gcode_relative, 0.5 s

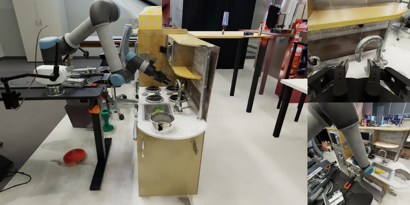R 749 -106 230, 84 -24 -49, -27 -96 0, 42. Camera 637 -1316 612, 2 92 -40, 100 -2 0

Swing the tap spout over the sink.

G91 G1 X18.1 Y-6.4 Z-12.6 A0.0 B0.2 C0.2 S41.9
